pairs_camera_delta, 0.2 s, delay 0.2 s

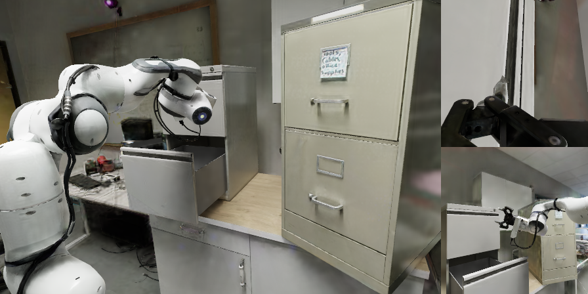R -150 -283 1107, -26 -54 80, -27 -76 -59, 88. Camera 602, -6 -97 -24

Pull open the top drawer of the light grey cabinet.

position x=+17 y=-37 z=+33 rotation rx=+0.2 ry=+0.1 rz=+0.1 grip=+1
